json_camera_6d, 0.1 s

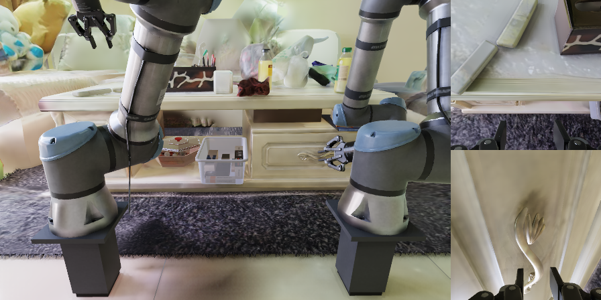R 385 24 1074, -57 14 81, -1 98 -18, 30. L -405 -346 885, 2 67 74, 100 -1 -1, 51. Camera 493, -1 -94 -33
{"right": {"position": [0.385, 0.024, 1.074], "rotation": [0.821, 0.116, 0.560, -0.014, 0.983, -0.183], "gripper": 0.030}, "left": {"position": [-0.405, -0.346, 0.885], "rotation": [-0.002, -0.740, 0.673, 1.000, -0.012, -0.011], "gripper": 0.051}}

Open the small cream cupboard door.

{"right": {"position": [0.384, 0.026, 1.078], "rotation": [0.829, 0.101, 0.550, 0.008, 0.981, -0.192], "gripper": 0.029}, "left": {"position": [-0.405, -0.346, 0.885], "rotation": [-0.002, -0.740, 0.673, 1.000, -0.012, -0.011], "gripper": 0.050}}
